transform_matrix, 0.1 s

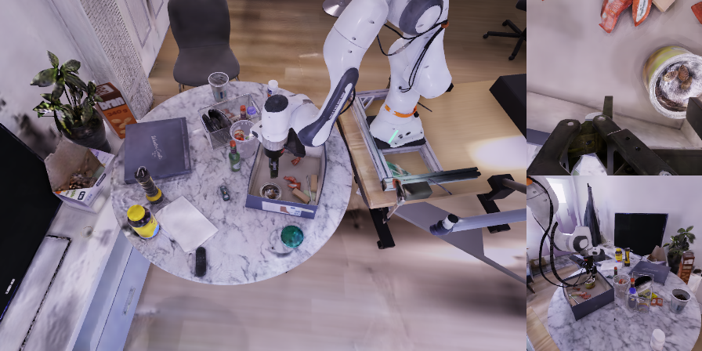R 514 157 141, 0 1 -100, 9 100 1, 69. Camera 639 800 1136, -7 -53 -85, -99 13 0
matrix: -0.996 0.092 0.000 0.514 0.092 0.996 0.011 0.157 0.001 0.011 -1.000 0.141; gripper: 0.069

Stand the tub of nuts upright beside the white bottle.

matrix: -0.995 0.098 0.001 0.532 0.098 0.995 -0.001 0.180 -0.001 -0.001 -1.000 0.128
